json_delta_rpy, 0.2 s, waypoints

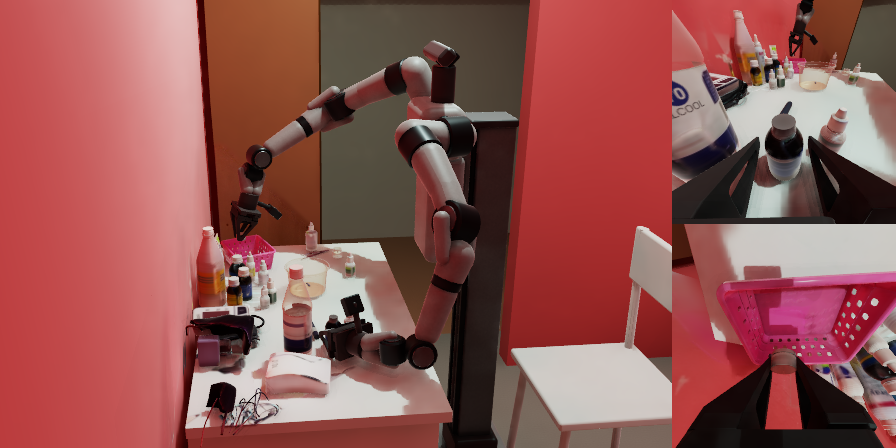R 527 -221 87, 29 9 -95, -32 95 -1, 27. L 293 294 34, 49 -86 -15, -87 -50 0, 59. Camera 425 1803 857, -9 -94 -34, -100 9 0

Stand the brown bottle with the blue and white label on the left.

{"right": {"position": {"x": -2.6, "y": 4.3, "z": -53.9}, "rotation": {"roll": 0.6, "pitch": -0.5, "yaw": 0.6}, "grip": 0.18}, "left": {"position": {"x": -0.6, "y": 0.1, "z": -0.7}, "rotation": {"roll": 0.1, "pitch": 0.2, "yaw": -0.2}, "grip": 0.67}}
